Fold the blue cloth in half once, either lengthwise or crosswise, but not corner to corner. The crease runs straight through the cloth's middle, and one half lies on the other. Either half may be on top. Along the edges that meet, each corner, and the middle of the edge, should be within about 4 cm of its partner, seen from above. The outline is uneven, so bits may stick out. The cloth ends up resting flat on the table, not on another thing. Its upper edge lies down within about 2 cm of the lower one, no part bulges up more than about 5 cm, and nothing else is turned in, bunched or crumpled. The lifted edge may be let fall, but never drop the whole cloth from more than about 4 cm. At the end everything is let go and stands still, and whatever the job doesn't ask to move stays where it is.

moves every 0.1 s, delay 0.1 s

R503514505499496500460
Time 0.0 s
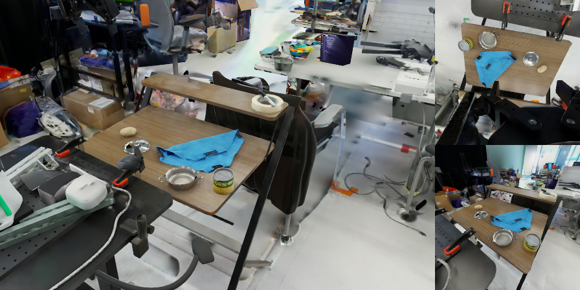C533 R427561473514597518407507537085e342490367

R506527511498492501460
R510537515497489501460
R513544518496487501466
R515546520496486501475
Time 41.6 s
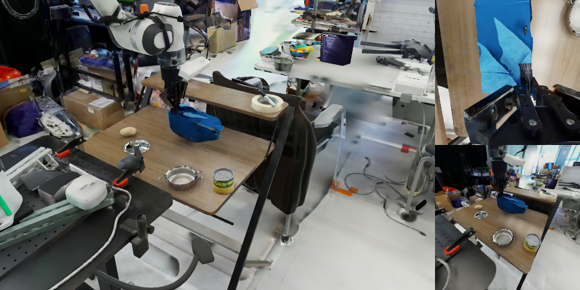C533 R465637517500600500456500410008e407501443

R501502501
hold
hold
hold
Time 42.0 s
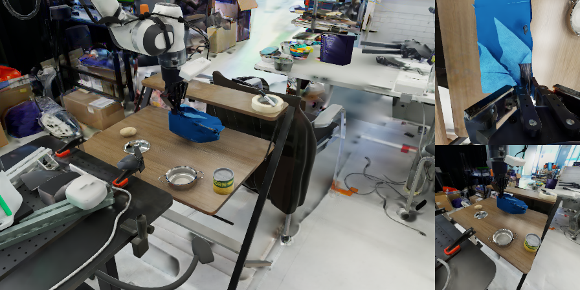C533 R465638517500600500456500410008e408501444

hold
hold
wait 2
R496512492
R492524485
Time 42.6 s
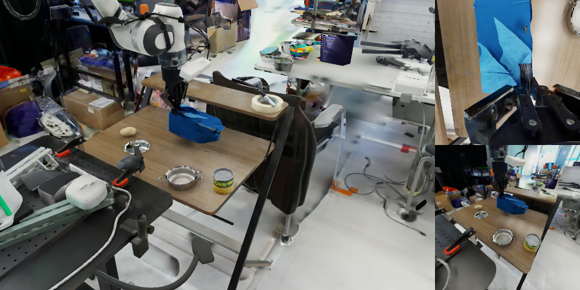C533 R466638518500600500456500410008e408502444

R489534479
R487539475
R487537472
R486533470
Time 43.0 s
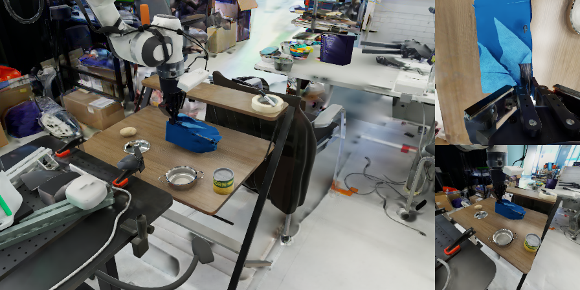C533 R463647513499600499456499410008e410504445

R486527467
R485522464
R487523469
R489526473
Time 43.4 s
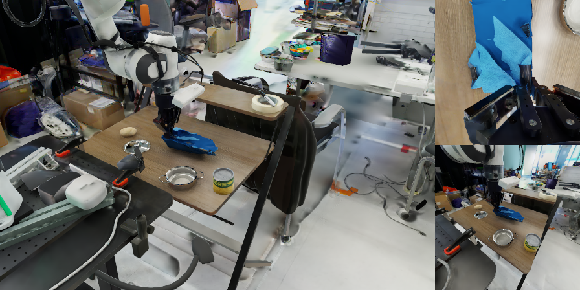C533 R459656505499600500456499410008e412506445

R495529486
R500529497
R503522501
R508518507
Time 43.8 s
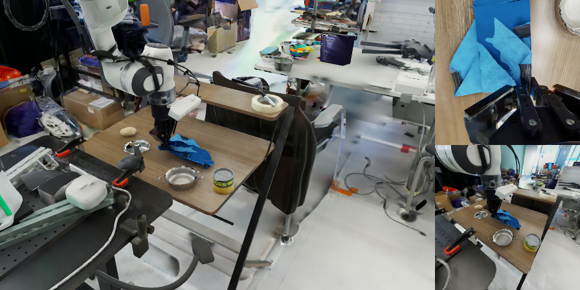C533 R456664502498600500456499410008e414508446

R511514511
R511512512
R509510509
R507509507
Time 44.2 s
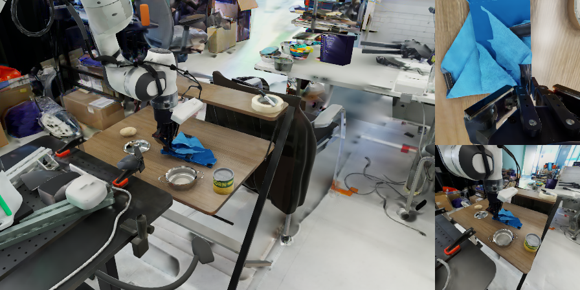C533 R458668504498600501456500410008e416512448

R507508506
R507508506
R507508506
R507508506
